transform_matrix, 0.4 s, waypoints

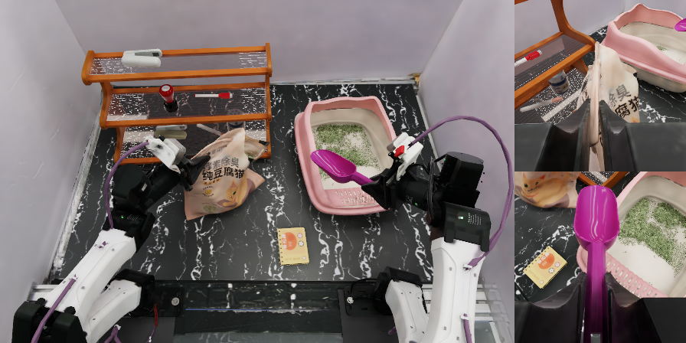R 207 -237 252, 65 64 -40, 70 -72 0, 20. L 289 143 240, 71 -70 3, -70 -71 -5, 9. Camera -166 10 934, 51 1 -86, 0 -100 -1
right matrix: 0.288 0.698 0.655 0.207 0.284 -0.716 0.638 -0.237 0.914 0.002 -0.405 0.252; gripper: 0.020
left matrix: -0.057 -0.701 0.711 0.289 -0.012 -0.711 -0.703 0.143 0.998 -0.048 0.032 0.240; gripper: 0.009

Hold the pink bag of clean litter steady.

right matrix: 0.288 0.700 0.654 0.207 0.284 -0.714 0.640 -0.237 0.915 0.002 -0.405 0.252; gripper: 0.000
left matrix: -0.159 -0.684 0.712 0.292 0.010 -0.722 -0.692 0.142 0.987 -0.103 0.121 0.271; gripper: 0.000
